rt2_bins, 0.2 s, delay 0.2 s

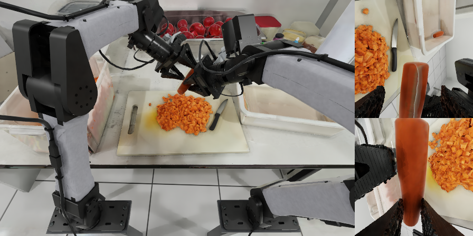R 316 -43 208, 42 63 -65, -28 -60 -75, 23. L 373 -42 209, -8 -78 -62, -23 -59 77, 67. Camera -82 -2 562, 61 -1 -79, -1 -100 1

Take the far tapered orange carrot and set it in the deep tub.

0 128 128 128 128 128 128 255 127 127 129 128 128 127 81
